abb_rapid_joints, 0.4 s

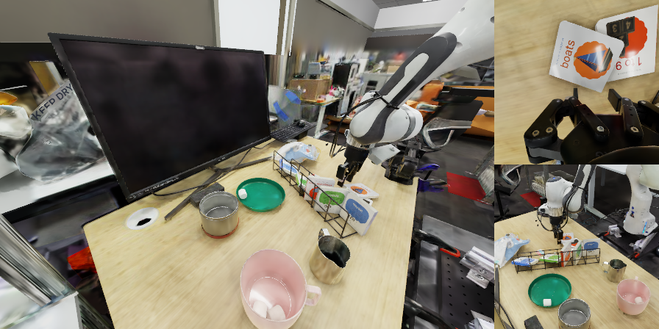R joints -3 20 -16 -140 19 159 -23, 449 -178 29, 1 1 -100, 26 97 1, 58. Camera 356 515 444, 58 -63 -51, -73 -68 1
MoveAbsJ [-3.0,20.3,-15.8,-139.8,18.6,159.0,-23.1], vmax, fine, tool0;
g_MoveTo 58.0;

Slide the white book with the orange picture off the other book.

MoveAbsJ [-4.8,22.3,-14.6,-140.4,20.2,161.8,-25.5], vmax, fine, tool0;
g_MoveTo 57.4;
